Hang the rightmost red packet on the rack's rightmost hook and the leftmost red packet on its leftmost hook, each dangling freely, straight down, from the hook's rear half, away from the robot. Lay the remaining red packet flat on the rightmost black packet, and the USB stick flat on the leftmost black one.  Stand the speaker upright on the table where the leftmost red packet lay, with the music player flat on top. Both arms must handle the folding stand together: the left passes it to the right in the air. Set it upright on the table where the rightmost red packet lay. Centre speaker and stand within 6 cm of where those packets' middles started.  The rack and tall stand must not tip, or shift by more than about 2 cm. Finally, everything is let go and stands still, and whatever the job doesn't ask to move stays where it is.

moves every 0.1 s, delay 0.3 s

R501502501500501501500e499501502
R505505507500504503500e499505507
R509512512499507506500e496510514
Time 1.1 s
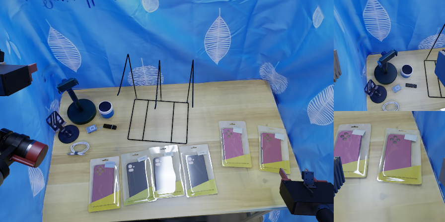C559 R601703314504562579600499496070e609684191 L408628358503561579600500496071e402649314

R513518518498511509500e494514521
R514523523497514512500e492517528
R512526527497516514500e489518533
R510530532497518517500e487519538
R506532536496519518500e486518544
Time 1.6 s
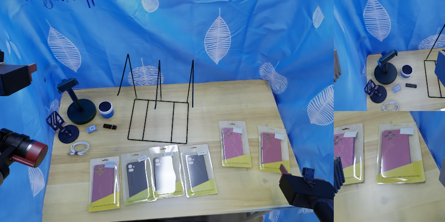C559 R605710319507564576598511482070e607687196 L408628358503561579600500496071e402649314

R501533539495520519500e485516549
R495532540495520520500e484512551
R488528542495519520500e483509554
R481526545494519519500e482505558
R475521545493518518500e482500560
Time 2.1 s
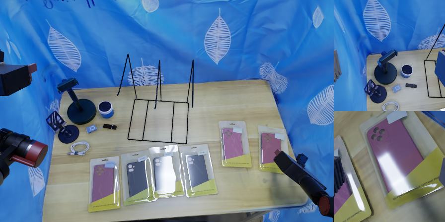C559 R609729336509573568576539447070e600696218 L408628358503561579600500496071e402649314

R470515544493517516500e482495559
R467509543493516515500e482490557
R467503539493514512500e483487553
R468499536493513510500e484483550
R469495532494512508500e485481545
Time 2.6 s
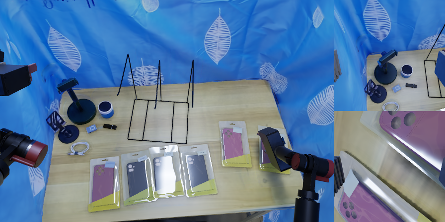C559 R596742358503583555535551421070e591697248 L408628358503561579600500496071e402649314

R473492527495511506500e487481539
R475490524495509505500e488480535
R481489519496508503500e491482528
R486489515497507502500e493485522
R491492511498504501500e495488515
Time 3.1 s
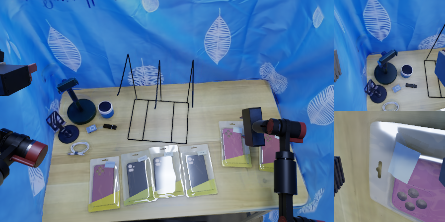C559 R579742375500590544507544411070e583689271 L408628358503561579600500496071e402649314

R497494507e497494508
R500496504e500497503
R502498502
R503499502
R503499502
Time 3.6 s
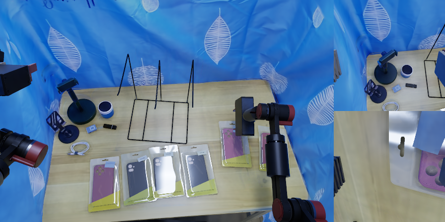C559 R573739380500592540498540408070e580682281 L408628358503561579600500496071e402649314

R504498502
R502499501
hold
hold
R500506499500501500500
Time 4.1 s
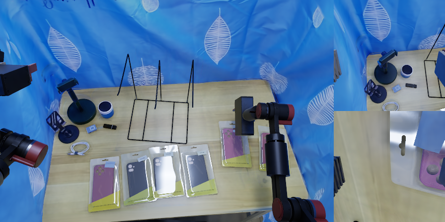C559 R572739380500592540498540408070e580682281 L408628358503561579600500496071e402649314

R500512499
R500513499500501500500
R500513498
R500514498500502500500
R500511499
R501510500
R503512501
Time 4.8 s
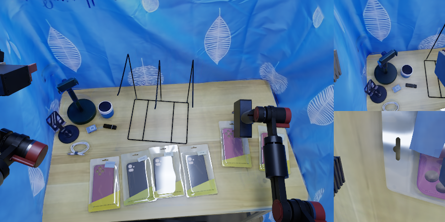C559 R573744380501591540496540409070e580683280 L408628358503561579600500496071e402649314

R502509500
R500502494
R498500488
R498500486
R498501488
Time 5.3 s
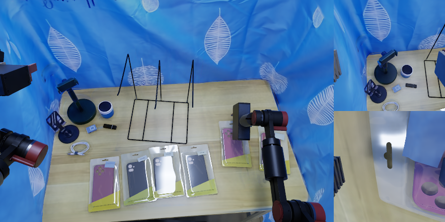C559 R573749380501591541495541409070e580684279 L408628358503561579600500496071e402649314

R499501488
R500500486
R500501484
R500501490
R500501489
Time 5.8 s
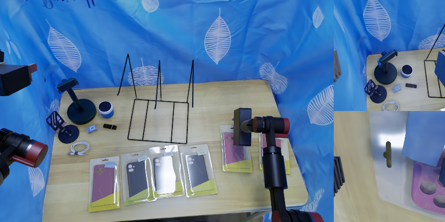C559 R573749373502591541495541409070e580688273 L408628358503561579600500496071e402649314

R500500487
R500501485
R500501489
R500501489
R500501487
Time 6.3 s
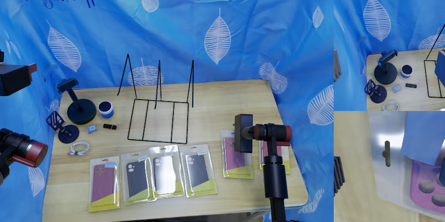C559 R573748367502591541495541409070e579691266 L408628358503561579600500496071e402649314

R500501485
R501500489
R501495496
R500489501
R500487502
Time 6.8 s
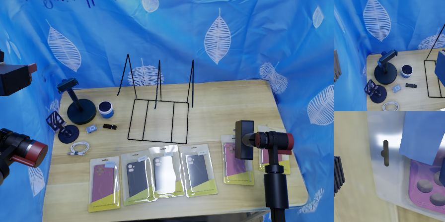C559 R573749361502591541495541409070e579693262 L408628358503561579600500496071e402649314

R505491502496499500500
R510496502492500500500
R512497503492501500500
R507498502495500500500
R506498502495500500500
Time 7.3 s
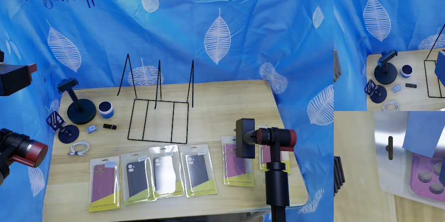C559 R573745360501594535495535406070e579691265 L408628358503561579600500496071e402649314

R507497502493500500500
R508497503493500500500
R507497503494500500500
R506497502495500500500
R505498501495500500500
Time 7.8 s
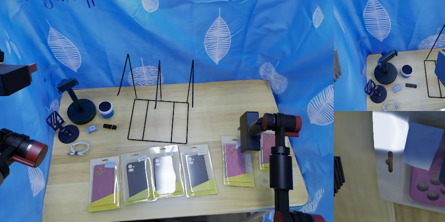C559 R577744361501597524495524403070e581687274 L408628358503561579600500496071e402649314

R505498502495500500500
R505498502496500500500
R505498501496500500500
R504498501496500500500
R503498501
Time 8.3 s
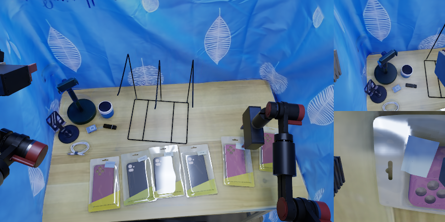C559 R580743362500599515495515401070e583682281 L408628358503561579600500496071e402649314

R503499501498500500500
R503499501497500500500
R503498501497500500500
R503499501497500500500
R504499501497500500500
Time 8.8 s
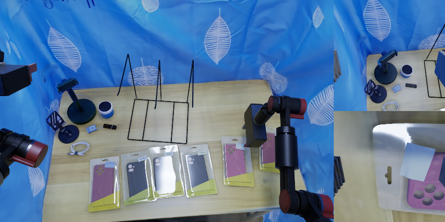C559 R582742362500600508495508400070e585678286 L408628358503561579600500496071e402649314

R504498501497500500500
R503498501497500500500
R503499501497500500500
R503499501497500500500
R502499501
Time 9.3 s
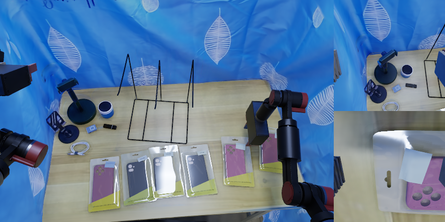C559 R583742362500600503495503400070e586675290 L408628358503561579600500496071e402649314

hold
hold
hold
R501506501500500500476
R502512501500501500476
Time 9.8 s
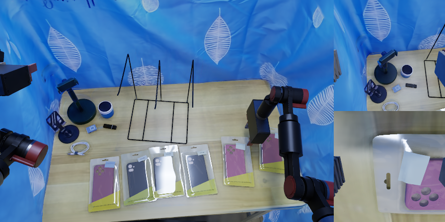C559 R584742362500600499495499400070e587672293 L408628358503561579600500496071e402649314

R502513501500502500484
R501513501500502500494
R501514501
R502514502500501500500
R501508501
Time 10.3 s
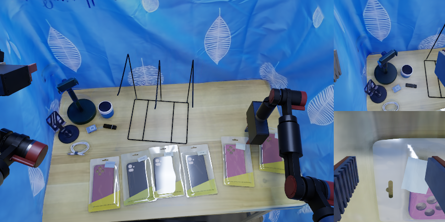C559 R585746363500600500493500400049e587672293 L408628358503561579600500496071e402649314

R501507500
R500511500
R500511500
R500510499
R500509500
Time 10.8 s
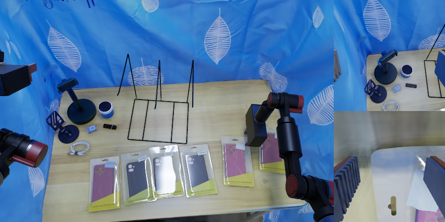C559 R585752363500600500492500400047e588671293 L408628358503561579600500496071e402649314

R500505500500500500460
R500500501501500500460
R503500500500501500464
R501499499500501500469
R500499500500500500470
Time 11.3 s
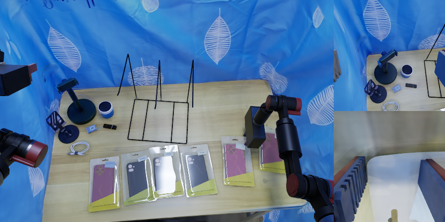C559 R585755364500600500492500400034e588671293 L408628358503561579600500496071e402649314

R500500500500500500470
hold
R499495499
R499488499
R499486498500499500490
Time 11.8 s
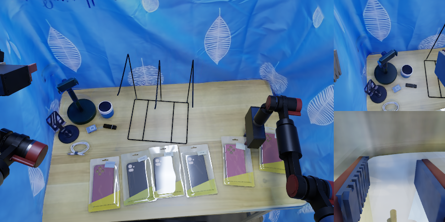C559 R585755363500600500491500400031e588672293 L408628358503561579600500496071e402649314

R499486498
R499487498
R499490499499500500490
R499496499
hold
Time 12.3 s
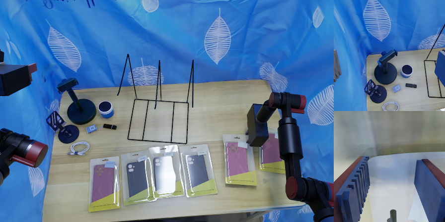C559 R586749363500600500491500400031e588673292 L408628358503561579600500496071e402649314

hold
hold
R473501497500496500490e487501498
R414502486500489500490e460501494
R372499473500483500490e442500488
R393496472500485501490e451498488
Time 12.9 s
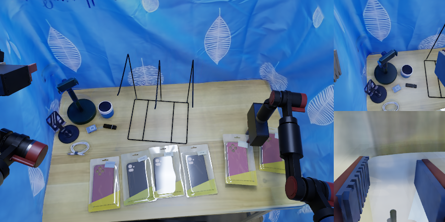C559 R584747362500600499493499400031e586672292 L408628358503561579600500496071e402649314

R456497487501494500490e480499494
R493500498
hold
hold
hold
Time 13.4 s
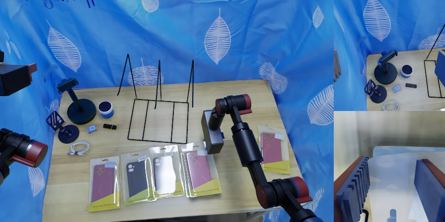C559 R542746354500600500512500401031e568672289 L408628358503561579600500496071e402649314

R501505501
R500510501
R500511501
R500508501
R500505500
R500505500
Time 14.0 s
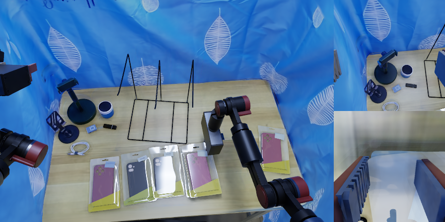C559 R542750354500600500512500401031e568672289 L408628358503561579600500496071e402649314

R500503500500500501516
R500501500500500501516
R500500501500500500513
hold
hold
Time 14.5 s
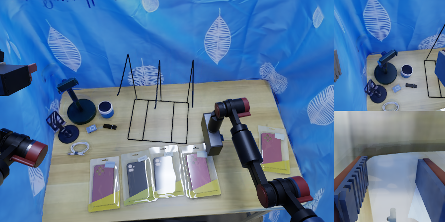C559 R542752355500600500511500401039e568672289 L408628358503561579600500496071e402649314

hold
hold
R500494500500500500524
R500488500500500500524
R500487500500500500515
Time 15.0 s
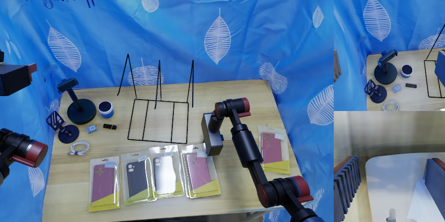C559 R542752355500600500512500401046e568672289 L408628358503561579600500496071e402649314

R500486500
R500486500
R500490499
R500496499
hold
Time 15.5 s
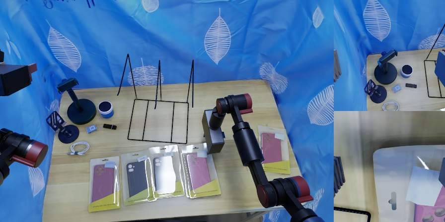C559 R542746355500600500511500401070e568672289 L408628358503561579600500496071e402649314

hold
hold
R542503512503505495500e514506499
R640504528509516482500e546520494
R613503519507513485500e537515495
R640493504506515481500e545516489
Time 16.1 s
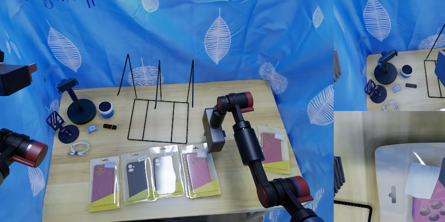C559 R545744356501600501510501401070e570673289 L408628358503561579600500496071e402649314

R648485497507516479500e547515486
R591490494503511487500e529508492
R514499497
hold
hold
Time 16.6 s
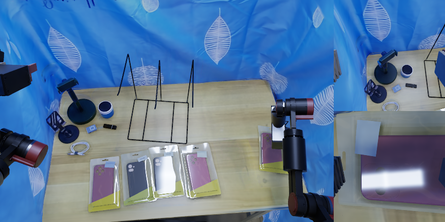C559 R615741359535593508486514402070e591681284 L408628358503561579600500496071e402649314

hold
R499505500
R498511499500501499500
R498514499
R498514499
R498514498500501500500
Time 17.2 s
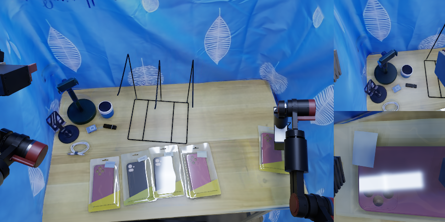C559 R616743359536593507485514402070e591681283 L408628358503561579600500496071e402649314

R498510499
R499509500
R500512500
R500508500
R496502495
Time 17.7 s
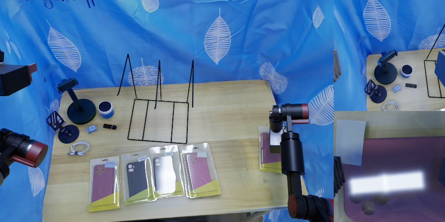C559 R615749358536593507484513402070e590682282 L408628358503561579600500496071e402649314

R493500490
R491500488
R493500491
R493501491
R492500490
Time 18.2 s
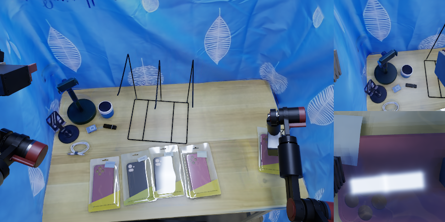C559 R612751356536593507484514402070e589684280 L408628358503561579600500496071e402649314

R490501488
R493501491
R493501491
R492500490
R491501489
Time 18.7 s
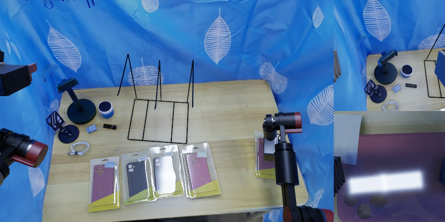C559 R609751351536593507484514402070e587686276 L408628358503561579600500496071e402649314

R494501492
R493500491
R491500489
R491501488
R494501492
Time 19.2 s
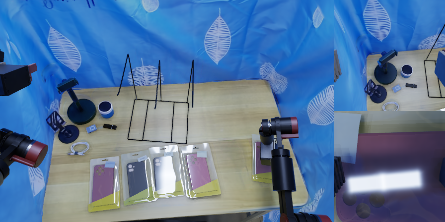C559 R605751347536593507484514402070e585689272 L408628358503561579600500496071e402649314

R494501492
R491500490
R490501488
R493501491
R498494497
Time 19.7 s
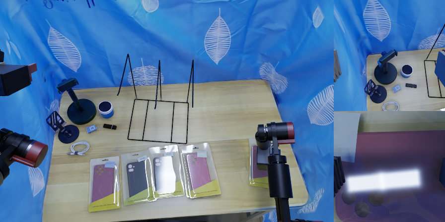C559 R601751342536593507484514402070e583691268 L408628358503561579600500496071e402649314

R500488501
R500487502
R503491506499500501500
R505495511498500501500
R506496513497501500500
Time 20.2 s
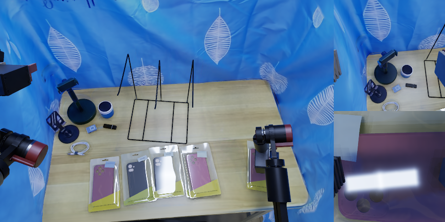C559 R598749339536593507484513402070e582691266 L408628358503561579600500496071e402649314

R507496512497501500500
R507495512498500501500
R506496511498500501500
R505497509498500500500
R505497508498500500500
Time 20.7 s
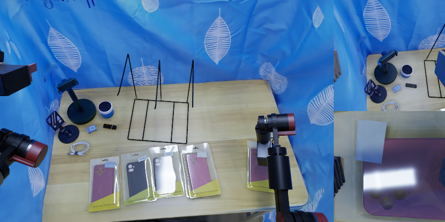C559 R600746345535594503484509402070e583687274 L408628358503561579600500496071e402649314

R504497508
R504497508499500500500
R504497507
R503497506499500500500
R502498505
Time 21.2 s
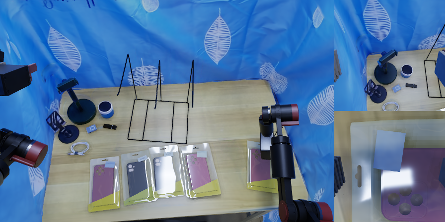C559 R603744349534594499484505401070e584683280 L408628358503561579600500496071e402649314

R502498505499500500500
R502498505
R503498504
R502499503499500500500
R502499504
